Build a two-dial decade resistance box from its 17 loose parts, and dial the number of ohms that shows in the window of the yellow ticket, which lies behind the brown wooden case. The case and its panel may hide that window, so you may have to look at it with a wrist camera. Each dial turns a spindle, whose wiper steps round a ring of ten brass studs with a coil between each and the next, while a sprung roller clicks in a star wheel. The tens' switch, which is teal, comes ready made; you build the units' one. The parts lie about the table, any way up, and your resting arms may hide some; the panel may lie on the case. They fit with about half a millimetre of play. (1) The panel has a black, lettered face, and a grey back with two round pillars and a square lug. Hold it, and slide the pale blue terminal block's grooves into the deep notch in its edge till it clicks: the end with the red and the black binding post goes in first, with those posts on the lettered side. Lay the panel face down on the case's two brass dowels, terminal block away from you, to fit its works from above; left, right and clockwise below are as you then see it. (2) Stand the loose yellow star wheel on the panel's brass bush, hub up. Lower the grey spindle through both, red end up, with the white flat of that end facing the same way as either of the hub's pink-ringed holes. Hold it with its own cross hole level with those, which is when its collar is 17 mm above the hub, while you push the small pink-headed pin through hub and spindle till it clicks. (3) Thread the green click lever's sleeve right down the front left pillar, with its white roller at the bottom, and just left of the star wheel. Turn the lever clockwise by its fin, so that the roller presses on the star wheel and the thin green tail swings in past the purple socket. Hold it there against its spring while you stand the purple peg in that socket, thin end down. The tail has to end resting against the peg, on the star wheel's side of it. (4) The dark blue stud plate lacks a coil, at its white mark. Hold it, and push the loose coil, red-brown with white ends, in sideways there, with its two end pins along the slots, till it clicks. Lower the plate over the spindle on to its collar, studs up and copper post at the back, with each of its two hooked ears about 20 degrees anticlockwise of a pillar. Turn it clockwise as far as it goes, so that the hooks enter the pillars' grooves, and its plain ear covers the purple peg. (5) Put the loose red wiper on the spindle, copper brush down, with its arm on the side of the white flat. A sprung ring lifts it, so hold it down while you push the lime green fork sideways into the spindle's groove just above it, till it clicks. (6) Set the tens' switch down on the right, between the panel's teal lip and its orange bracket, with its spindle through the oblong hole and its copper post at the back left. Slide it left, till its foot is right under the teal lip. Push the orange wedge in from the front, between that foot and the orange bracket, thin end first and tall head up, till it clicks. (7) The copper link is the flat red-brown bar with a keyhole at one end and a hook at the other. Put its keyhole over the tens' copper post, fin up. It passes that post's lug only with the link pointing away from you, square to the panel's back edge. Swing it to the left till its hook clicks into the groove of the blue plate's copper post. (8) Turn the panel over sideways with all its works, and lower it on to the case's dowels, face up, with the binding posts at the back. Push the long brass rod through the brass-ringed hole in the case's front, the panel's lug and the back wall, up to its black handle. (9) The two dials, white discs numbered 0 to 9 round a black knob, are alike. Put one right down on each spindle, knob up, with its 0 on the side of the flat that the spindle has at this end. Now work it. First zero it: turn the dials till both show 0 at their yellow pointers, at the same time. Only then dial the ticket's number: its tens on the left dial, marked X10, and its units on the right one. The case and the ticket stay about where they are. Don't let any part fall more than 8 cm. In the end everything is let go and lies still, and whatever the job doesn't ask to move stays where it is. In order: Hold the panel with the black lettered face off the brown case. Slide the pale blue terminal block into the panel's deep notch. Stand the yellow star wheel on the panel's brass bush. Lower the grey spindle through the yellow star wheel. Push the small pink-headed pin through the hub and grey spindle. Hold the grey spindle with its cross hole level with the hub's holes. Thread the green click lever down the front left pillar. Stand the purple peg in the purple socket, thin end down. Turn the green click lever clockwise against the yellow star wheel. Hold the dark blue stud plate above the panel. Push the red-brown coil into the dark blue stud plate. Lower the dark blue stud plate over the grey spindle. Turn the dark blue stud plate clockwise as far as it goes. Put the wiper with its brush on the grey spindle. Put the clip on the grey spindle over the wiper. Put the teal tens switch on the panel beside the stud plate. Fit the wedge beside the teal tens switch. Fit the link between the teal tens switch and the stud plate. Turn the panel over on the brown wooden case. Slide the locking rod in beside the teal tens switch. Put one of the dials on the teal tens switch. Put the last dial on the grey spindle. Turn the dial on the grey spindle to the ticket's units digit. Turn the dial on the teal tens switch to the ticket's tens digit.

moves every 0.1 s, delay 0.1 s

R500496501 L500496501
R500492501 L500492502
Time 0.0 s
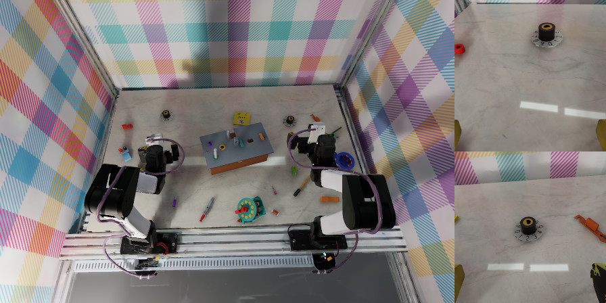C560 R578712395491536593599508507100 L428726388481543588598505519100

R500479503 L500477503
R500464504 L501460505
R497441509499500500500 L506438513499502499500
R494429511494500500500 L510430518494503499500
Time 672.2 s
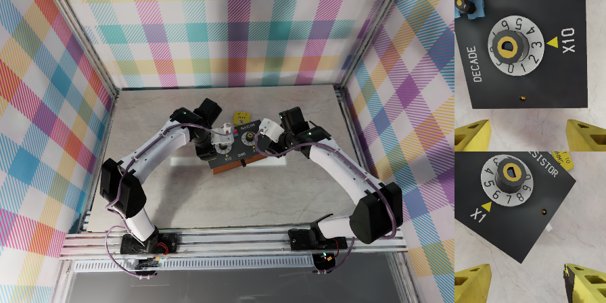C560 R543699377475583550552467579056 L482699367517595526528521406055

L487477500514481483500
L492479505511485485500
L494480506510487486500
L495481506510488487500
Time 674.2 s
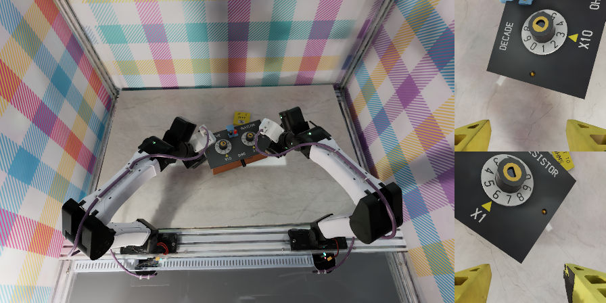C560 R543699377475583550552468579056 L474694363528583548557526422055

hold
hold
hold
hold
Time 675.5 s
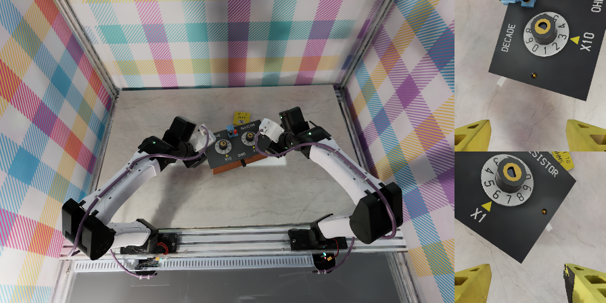C560 R543699377475583550552468579056 L474694364528583549558526422055

done
